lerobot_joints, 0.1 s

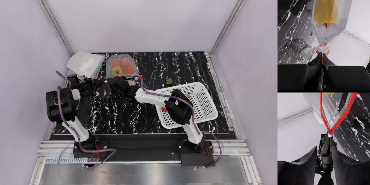R joints 59 123 94 -3 26 115, 359 202 173, 78 42 -47, -48 -9 -87, 32. L joints 16 102 44 22 55 -82, 400 258 125, 68 -65 -33, 48 6 87, 2. Camera -176 13 948, 51 1 -86, 0 -100 -1
{"right_j1.pos": 58.5, "right_j2.pos": 122.7, "right_j3.pos": 94.2, "right_j4.pos": -3.3, "right_j5.pos": 26.4, "right_j6.pos": 114.6, "right_grip.pos": 37, "left_j1.pos": 16.1, "left_j2.pos": 101.5, "left_j3.pos": 44.0, "left_j4.pos": 22.4, "left_j5.pos": 54.7, "left_j6.pos": -82.3, "left_grip.pos": 2}

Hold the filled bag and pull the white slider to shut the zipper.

{"right_j1.pos": 58.6, "right_j2.pos": 122.5, "right_j3.pos": 94.1, "right_j4.pos": -4.5, "right_j5.pos": 26.7, "right_j6.pos": 115.0, "right_grip.pos": 36, "left_j1.pos": 16.2, "left_j2.pos": 99.7, "left_j3.pos": 44.7, "left_j4.pos": 19.3, "left_j5.pos": 55.2, "left_j6.pos": -84.8, "left_grip.pos": 0}
